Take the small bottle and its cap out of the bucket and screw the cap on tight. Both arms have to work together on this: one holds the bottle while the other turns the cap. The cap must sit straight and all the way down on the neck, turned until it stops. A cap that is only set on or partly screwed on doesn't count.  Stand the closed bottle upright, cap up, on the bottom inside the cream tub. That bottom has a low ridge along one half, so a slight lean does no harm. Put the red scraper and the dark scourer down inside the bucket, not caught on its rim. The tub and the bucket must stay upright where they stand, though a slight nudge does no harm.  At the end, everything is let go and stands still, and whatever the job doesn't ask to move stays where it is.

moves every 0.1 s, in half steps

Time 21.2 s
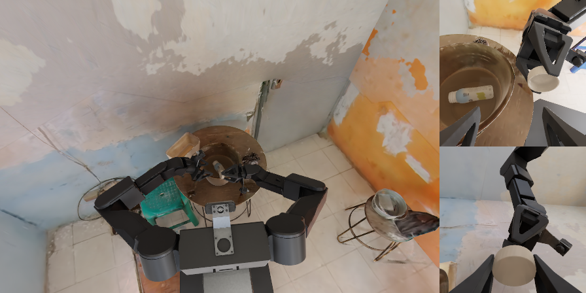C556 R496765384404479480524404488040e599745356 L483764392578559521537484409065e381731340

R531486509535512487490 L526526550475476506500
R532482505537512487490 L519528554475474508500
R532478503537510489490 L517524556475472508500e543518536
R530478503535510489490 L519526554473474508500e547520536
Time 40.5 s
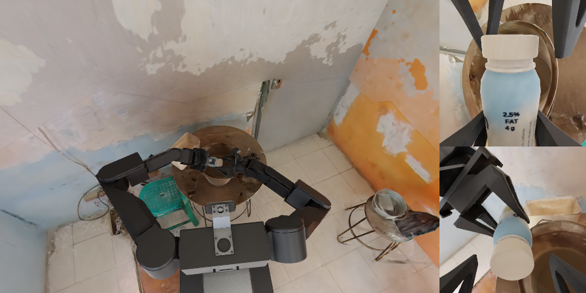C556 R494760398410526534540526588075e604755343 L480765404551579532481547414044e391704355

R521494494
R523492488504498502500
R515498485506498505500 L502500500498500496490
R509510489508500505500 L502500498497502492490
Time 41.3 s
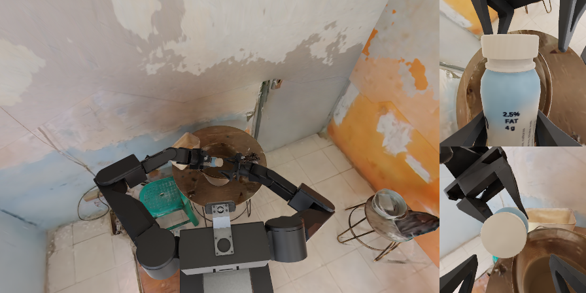C556 R496762395408515535537514592075e607756339 L482764402569569522485542411044e388707353

R479532492507498507500 L494508499481502468490
R480532494509498507500 L494506499481502468490
R480532494510498505500 L492508497479504470490
R482534496508500505500 L494506499479502468490
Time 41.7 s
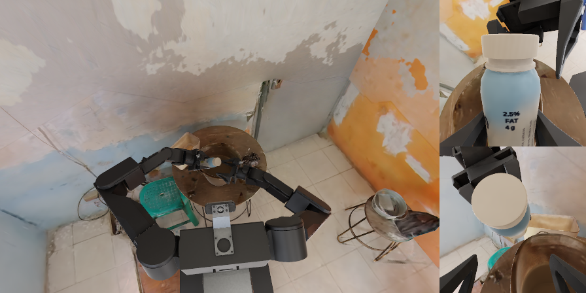C556 R493766395407508535536507593075e604760338 L482763400584553509490533406044e386712351

R480532494509498507500 L496506502479502468490e501542494
R481534492509498507500 L496510498479504468490
R474530500506500505500 L498510502481502468490
R466526503504498502500 L502510500481504470490
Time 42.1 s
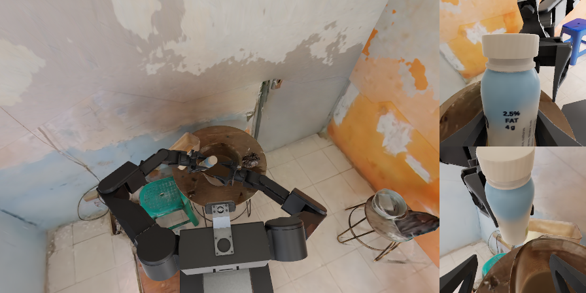C556 R490770395406502535535501594075e601763338 L481762398594534501493522403044e386718349

R457516506 L508508499483504470490
R459508510500500502500 L512510499486504477490
R465500513 L514508495488506481490
R477496512 L514506499493504489490
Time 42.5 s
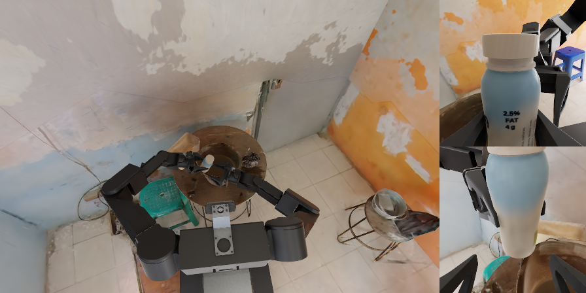C556 R482773395406500534534502594075e594767340 L480762398599515496494513401044e388723350

R481494514 L514506499493504489490
R481494512 L514504495491506485490
R477494512 L514508497491504485490
R477492510 L514508495491504487490
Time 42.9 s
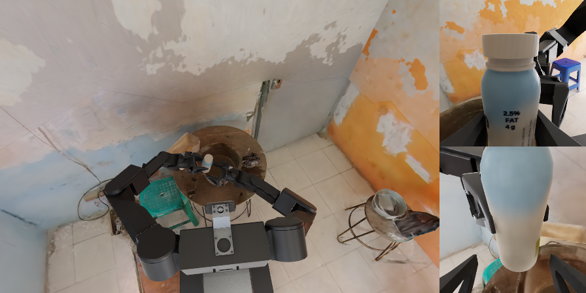C556 R480773396406500534534501594075e592767341 L481762397600507494493510401044e389725350

R483494511 L512508495493504489490
R485494511 L514506495489506483490
R483494509 L515504493486508477490
R485494507 L516510497487504483490
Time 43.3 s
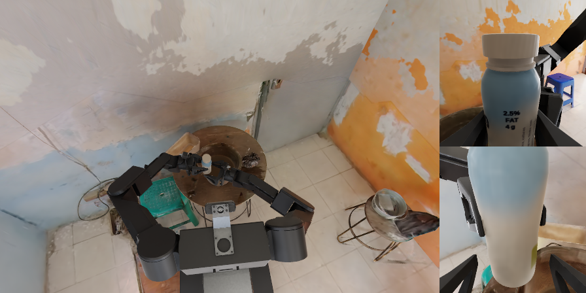C556 R477773397406500534534501594075e590768342 L481762396599493490491503400044e391729351

R491492505 L516510499491502487490
R495494508 L512502499495502491490
R495494508 L514504497
R495492506504500500460 L514502497
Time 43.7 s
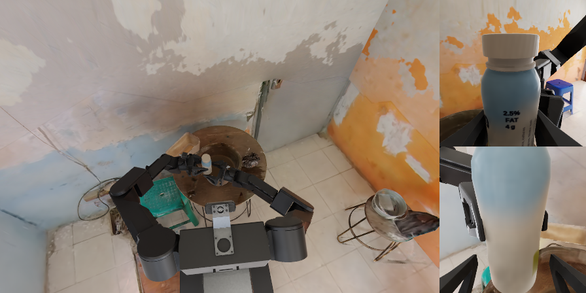C556 R477773397406500534534502594075e589768343 L480762396599489491491501400044e392730351

R495492506504500500460 L514502497
R496494504502498500460 L514502497
R496496504500500500460 L512504495
R496494502500500502460 L512502495
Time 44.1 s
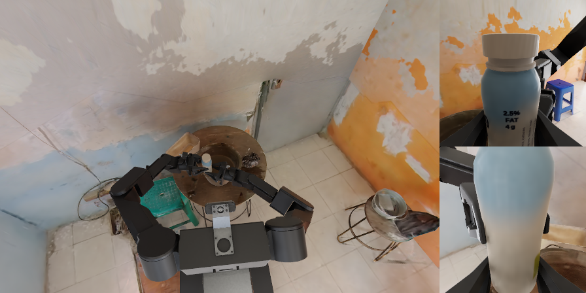C556 R477773398406501534534500594043e589767343 L481762397599489491491501400044e393731351

R496494500502500502460 L513502493
R496496500502500502460 L511502493
R494494497 L509502493
R496494500 L509502495
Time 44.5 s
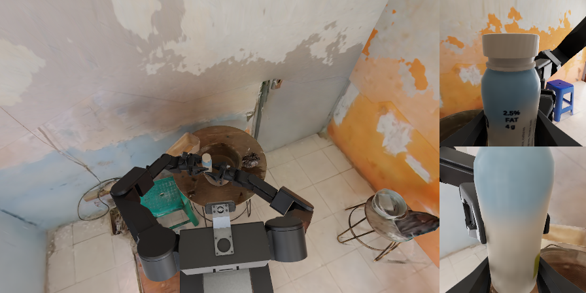C556 R477773398406500534534500594043e589768343 L481762397599488491491501400044e393731352

R496494498 L509500495
R496494498 L509500495
R496496500 L509500495
R496496500 L509500495
R496494498 L509500495
R494494497 L509500495
R496496500 L509500495
R496496500 L509500495
R494496497 L509500495
R494494497 L509500495
R494494497 L509500495
R494494497 L509500495500502500522
R494496497 L509500495500502500522
R494494497 L507500493500504500520
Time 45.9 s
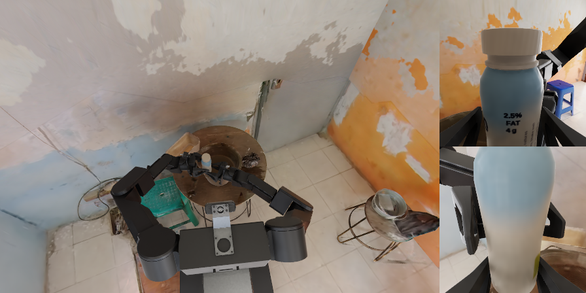C556 R476772398406499534534500594043e589768343 L483762397599488490490500400063e394731352

L503498494
R508504501 L490500501
R508504501 L488500503
R506502501 L490500503
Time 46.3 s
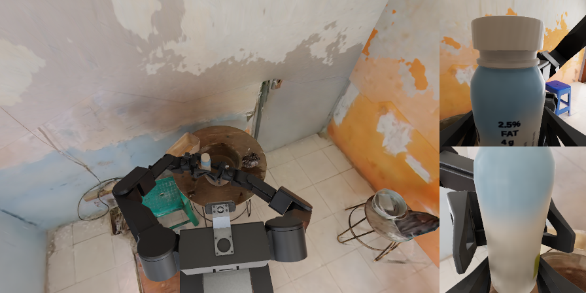C556 R476772398406499534534500594043e588768344 L484762396599488489489500401064e394731352

R506504501 L490492503501496506500
R506504501 L490488503501494510500
R504504500 L490466501502494518500
L494452503503492528500
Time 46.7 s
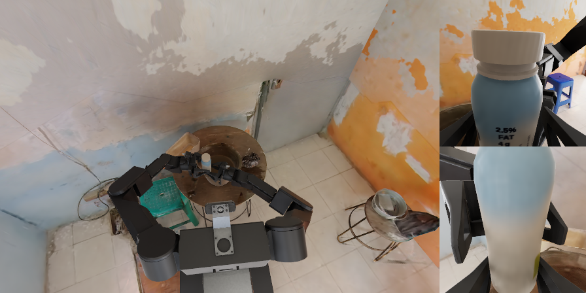C556 R476772398406499534534500594043e589768344 L483761396600500494494498400064e391727351

L494442499507494531500
L494446495505494531500
L499456492501490530500
L499460492502486528500
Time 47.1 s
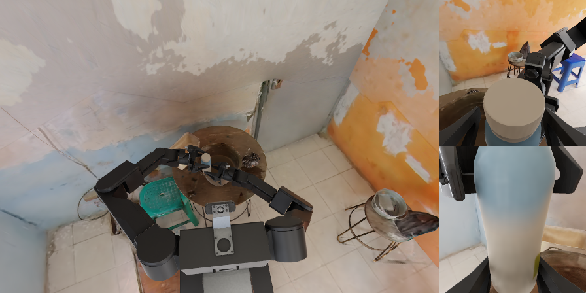C556 R476772398406499534534500594043e589768343 L482753398597524503503499400064e385715349

L499472488501494516500
L499474488499492514500
L498480498498484520500e483478484
L497472492503490514500e481478482
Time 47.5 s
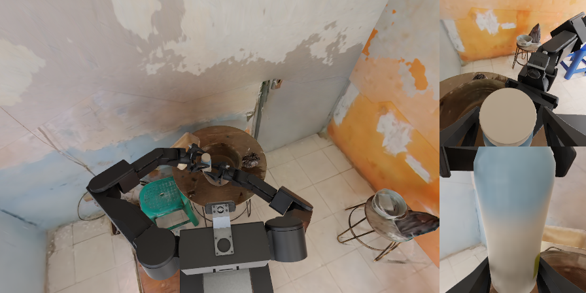C556 R476772398406499534534500594043e589768343 L481751397592539511512499401064e382708347

L501470494501490508500
L500474498499488514500
L498472496499488514500
L499480494501494508500
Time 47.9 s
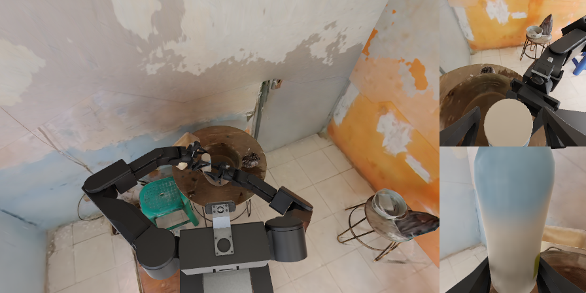C556 R476772398406499534534500594043e589768343 L482747397586547518521500402064e380705345

L501484494499496506500
L498490500499492508500
L498486500
L498488498
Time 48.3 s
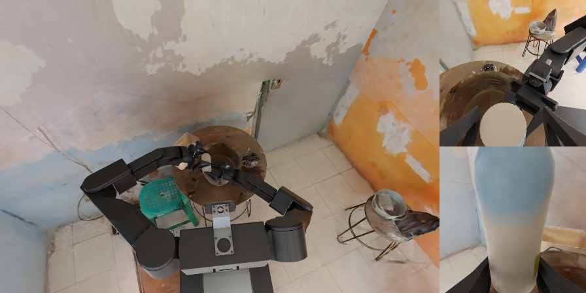C556 R476772398406499534534500594043e589768343 L482746396584551521523501403065e380703345

L496494502
L496494502
L496494502
L496494502
L496494502
L498496502
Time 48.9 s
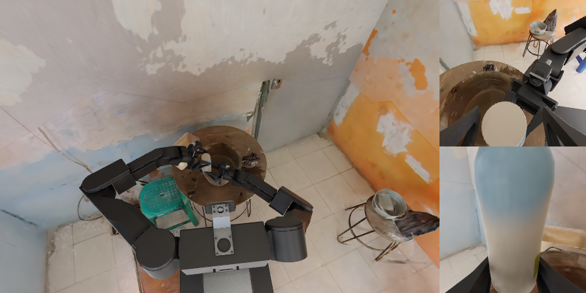C556 R476772398406499534534500594043e589768343 L482745396584550521524501403065e380702344

hold
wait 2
L495496506
L491496509
L489496513
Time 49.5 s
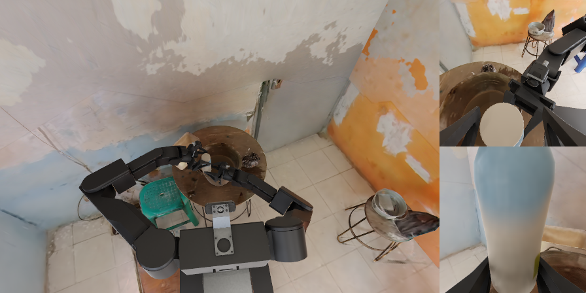C556 R476772398406499534534500594043e589768343 L482744396584550520522501403065e380702344

L489498515
L491500513
L493500511500498502460
L493500509500498502460
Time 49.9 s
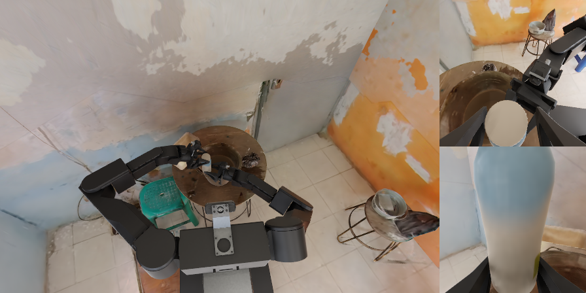C556 R476772398406499534534500594043e589768343 L481744397584551520523501403045e379702344

L495500510500498500460
L500500502500500500461
L500502502500498500461
L500500502500500500461
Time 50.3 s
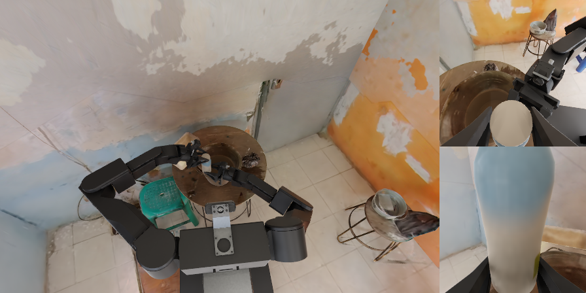C556 R476772398406499534534500594043e589768343 L480744397584551521523501403039e379702344

hold
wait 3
R500500500500500500533
R500500500500500498533
R498500500500500498529
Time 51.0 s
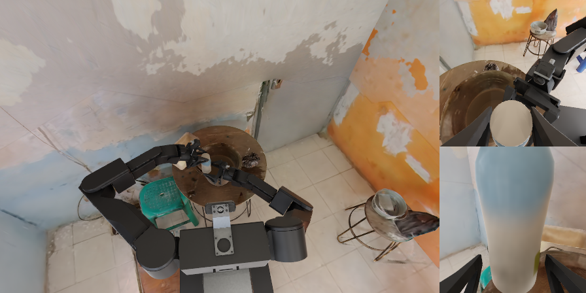C556 R476772398406500534534500594069e589768343 L480744398584551521524501403039e379702344

R498498498500500500509
R500500498
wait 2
R508498497
R517496493
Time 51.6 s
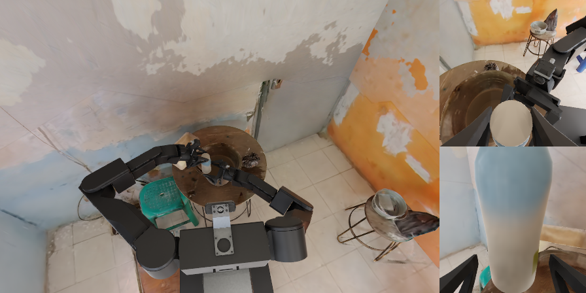C556 R477772398406500534534499594074e590767343 L480744398584551521524501403039e379702344

R537492491500498498500
R553490489
R568494504503498490526 L497500508500496500490
R571502516503496484526 L491502515500492500490
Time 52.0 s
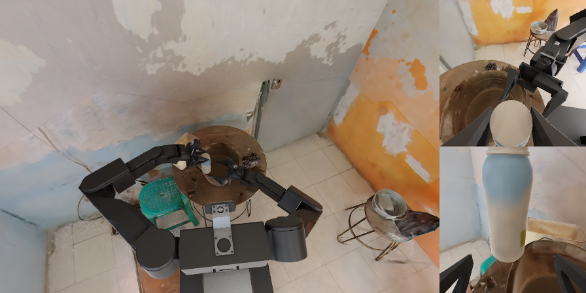C556 R488772396405505531531497595091e598762342 L480744398583551522525501403039e379702344

R550496521503498488515 L491500515500494500490
R545490540507498487500 L483502529500488500490
R548498550508496481500 L472502548500480500490
R557504561506498476500 L468502549498478500490
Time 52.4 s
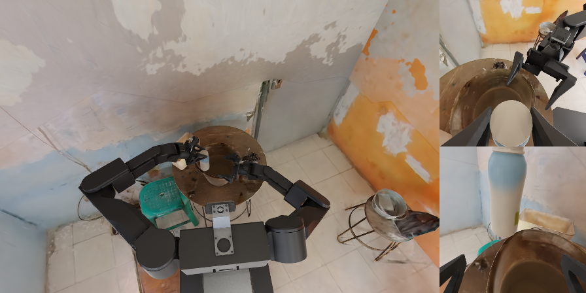C556 R495772400405512528527491596099e603756343 L478744403582551527531501405039e379702344

R565510564506498476500 L463502557500476500490
R559514557506496476500 L458500565500474498490
R557514559506498474500 L456500568500472500490
R559510561506498474500 L456500568500472500490e498516498
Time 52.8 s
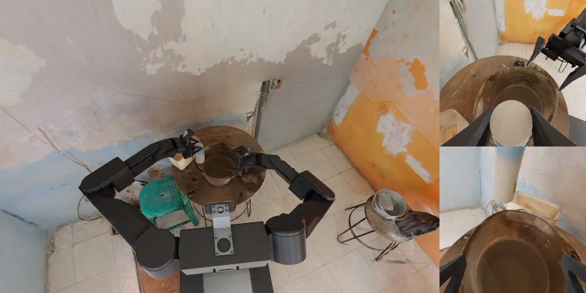C556 R508774411407529524519482597099e606745349 L470744416575551542549501413039e379702344

R561510562508496475500 L460500565500472498490e502520502
R561512562508498477500 L462504563500472498490
R563510562506498476500 L466510561500476500490
R563510560506498474500 L472510564500478498490
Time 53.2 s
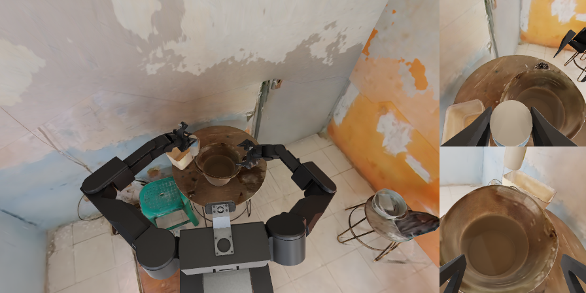C556 R519776421412543521510474596099e606737354 L462744428566551556564501423039e380704345

R561506564506498476500 L472514562498476500490
R553510557506496478500 L470522564498476500490
R551518555506498476500 L470524564500478498490e520528520
R538520546504496478500 L470530564498478498490e522532520
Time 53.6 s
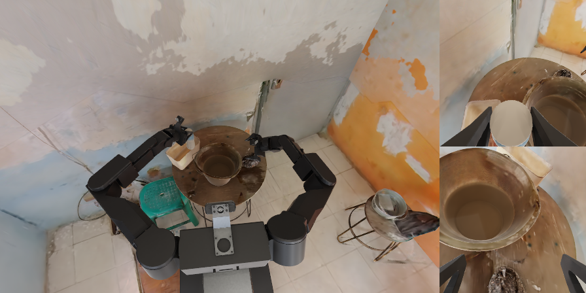C556 R531780430420557520501469595099e604730360 L456747440556550566576500435039e383706348

R530526541506494478500 L468534563498478500490
R527530539506496478500 L466534565500478500490
R525536534504496478500 L466534565500478500490
R512522521503496486500 L476528540500486502490
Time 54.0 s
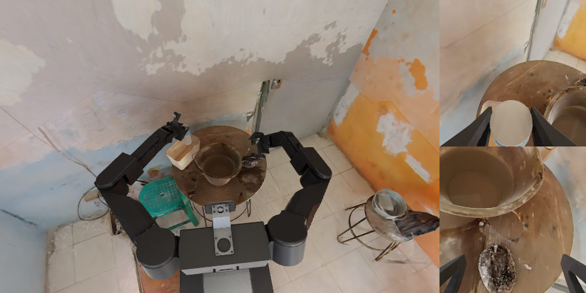C556 R538787436429568519492465593099e599726365 L449752451547550572584499446039e388710352

R512528523503496484500 L479524538500488502490
R518538526506494480500 L476524544500486500490
R518542528506496478500 L478528546500484500490
R507522517503496486500 L490522527498490500490
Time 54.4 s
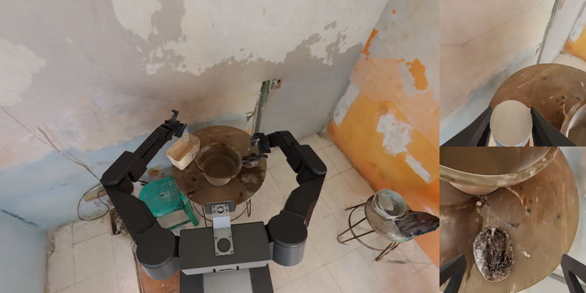C556 R541794440437575519485464592099e595725368 L445755459541550576588500453039e391711355

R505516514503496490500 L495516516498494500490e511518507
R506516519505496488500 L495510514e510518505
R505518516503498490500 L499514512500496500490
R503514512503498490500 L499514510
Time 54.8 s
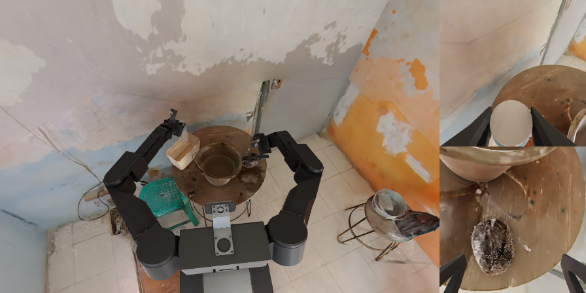C556 R544799441442579519480463591099e592724370 L443756461538550578590499456039e392713356

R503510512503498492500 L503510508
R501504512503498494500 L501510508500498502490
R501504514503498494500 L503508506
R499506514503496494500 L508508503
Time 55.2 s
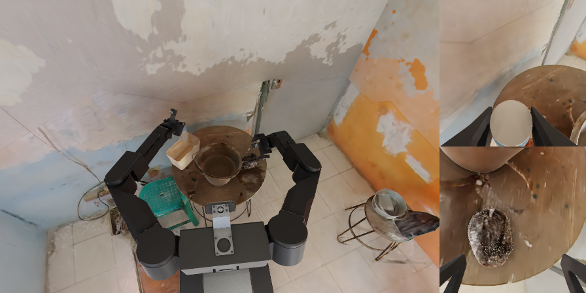C556 R545801442445581519477463590099e590724371 L443757462538550578590500457039e393713356

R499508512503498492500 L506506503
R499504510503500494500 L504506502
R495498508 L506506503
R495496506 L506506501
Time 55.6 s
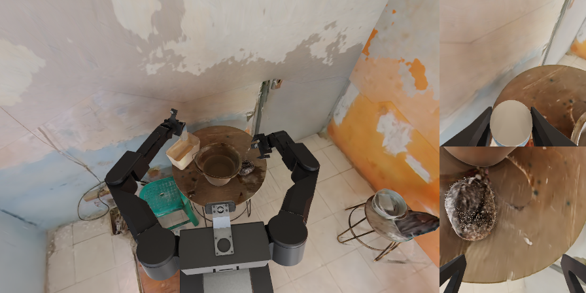C556 R546802443447582520477463590099e588724372 L443757462537550578590500457039e394714357

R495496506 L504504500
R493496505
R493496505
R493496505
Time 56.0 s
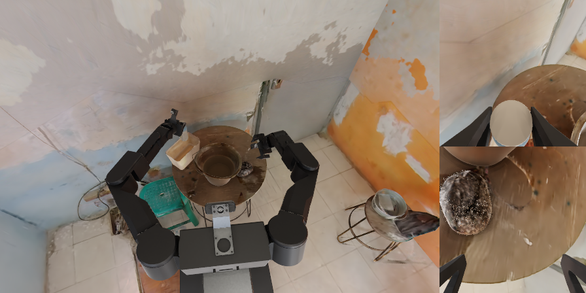C556 R545802444447583520476463590099e588724372 L443757462537551578590500457039e394714357

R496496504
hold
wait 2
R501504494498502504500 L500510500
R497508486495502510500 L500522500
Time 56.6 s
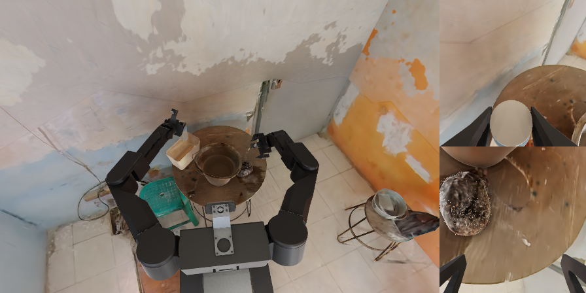C556 R545802444447582520476463590099e588724372 L443758463537550578590500457039e394714357

R497518466488506521500 L498548502500500498490
R494528451481510528500 L496566504
R506546436479514530500 L492580503
R502550432477512532500 L490580505
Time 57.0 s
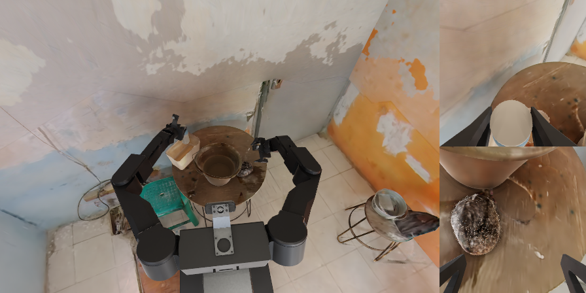C556 R543805437432572516489469594099e591729369 L443769464538548579590499457039e397720358

R500532452486506519500 L492550503
R497526462488508519500 L492548501e514528501
R490522453485510531500 L494548503e516532501
R490548451484508525500 L496560502
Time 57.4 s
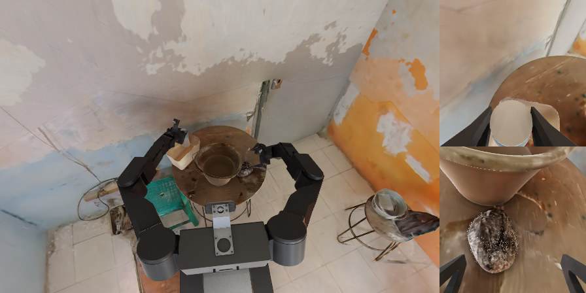C556 R541807431423562515498474597099e594733366 L442777464538549579590500457039e400725359

R490564457485506515500 L496560500
R480560482491506507500 L492550501
R464556493496502504500 L490544503
R471544489 L492534499
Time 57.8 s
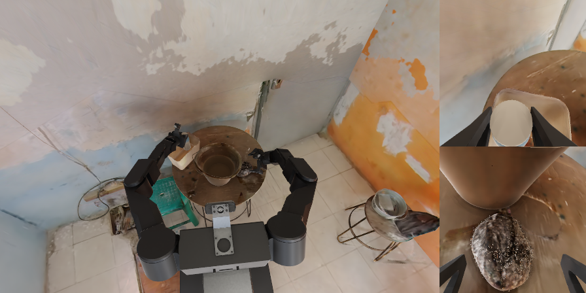C556 R536816428419557514502478598099e589740366 L442788465538549579590499457039e405730360

R481544486 L496524498
R487542491 L496514498
R493544489 L498512500
R481538486 L500510498
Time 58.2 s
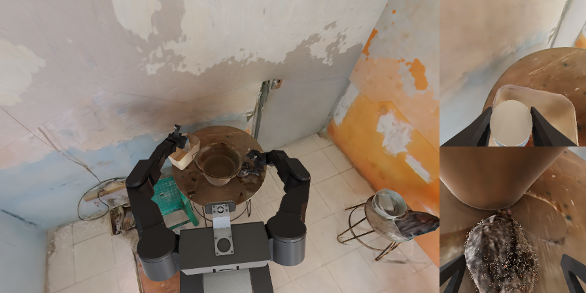C556 R532821429419557514502479598099e583742368 L442790465537549579591499458039e407731361

R485532487 L500508498
R491532487 L498504498
R493530487 L500504498
R493528487 L500504498
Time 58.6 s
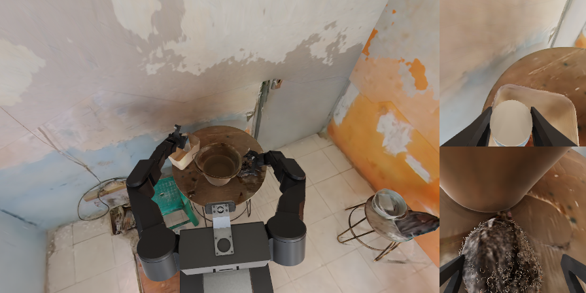C556 R530823430419557514502479598099e578743369 L442791465537549579591499458039e407731361

R493526487 L500504496
R491526487
R495522488
R497518486
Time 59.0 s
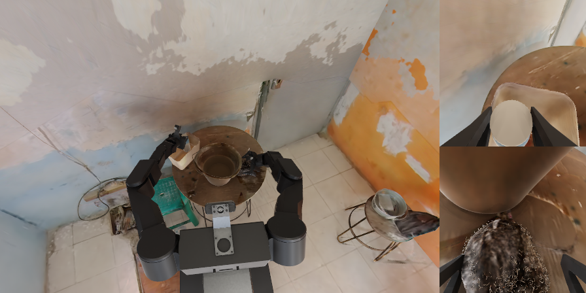C556 R528825430419557514502479598099e575744370 L442791465537549578590499457039e407731361

R501516486
R501514486496500502460
R501514486496500502460
R503518488498500500460
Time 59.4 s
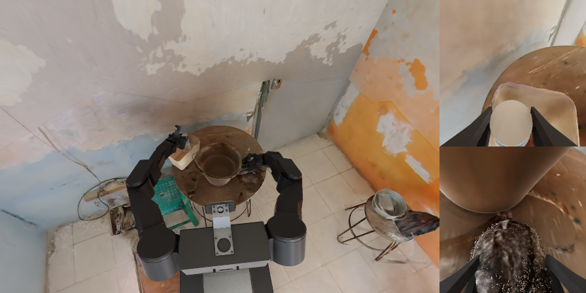C556 R528825430418556514502479598062e575744370 L442791464537550578590499457039e407731361

R499514488498500500460
R501516486496500498460
R503514486496500500460
R503512488496500502460
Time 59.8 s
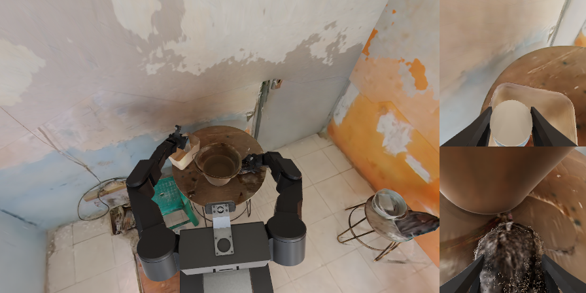C556 R528825430418556514502479598058e575744370 L442791464538549578590499457039e407731361

R503512490
R505512492
R505512492 L496500502
R505512492 L496500502
R505512492 L494500501
R505512492 L496500502
R505510494 L496500502
R505512492
R505512494
R505512492
R505512492
R505512492
R505512492
R505512492
R505512492
R505512492
R505512492
R511506493
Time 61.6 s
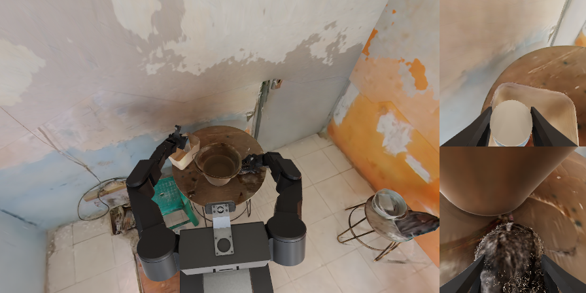C556 R528825429418555514502479598057e575744370 L442791464538550578590499457039e407731361

R517502493
R531488493
R547474494
R562454500500502496490
